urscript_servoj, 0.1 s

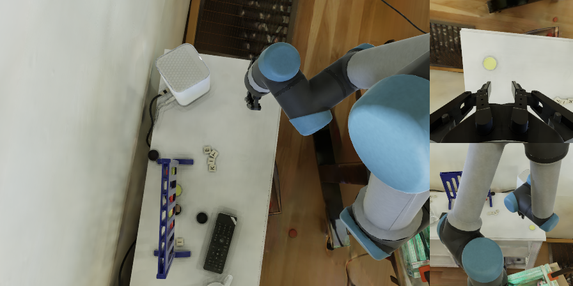R joints -246 -63 140 -172 -85 127, 307 -297 76, 11 -3 -99, 22 98 0, 40. Camera 440 -107 1088, -1 -6 -100, -98 18 0
servoj([-4.2864, -1.0934, 2.4480, -2.9984, -1.4803, 2.2175])
rq_move(134)

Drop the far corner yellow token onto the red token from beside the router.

servoj([-4.3230, -1.0133, 2.3881, -2.9460, -1.5685, 2.1775])
